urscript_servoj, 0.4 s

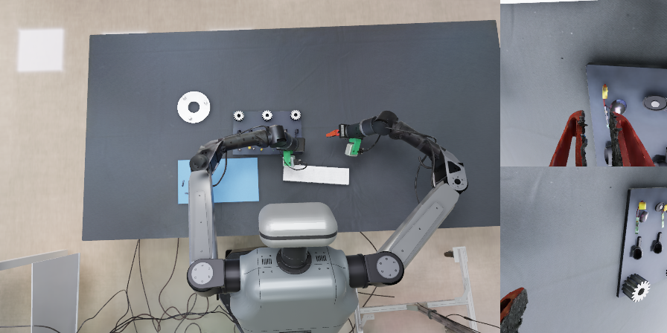R joints 28 128 -80 9 -59 -136, 459 -238 119, 1 48 -87, 2 87 48, 84. L joints -22 174 -94 16 63 109, 431 -85 62, 0 -41 -91, 15 90 -41, 15. Camera 170 116 1482, 13 -1 -99, -4 -100 0
servoj([0.4822, 2.2262, -1.3895, 0.1649, -1.0295, -2.3717]) # right
rq_move(1) # right
servoj([-0.3817, 3.0395, -1.6362, 0.2814, 1.0921, 1.9000]) # left
rq_move(211) # left

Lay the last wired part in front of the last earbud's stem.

rq_move(0) # right
servoj([-0.3852, 3.0291, -1.6211, 0.2827, 1.0984, 1.8939]) # left
rq_move(208) # left
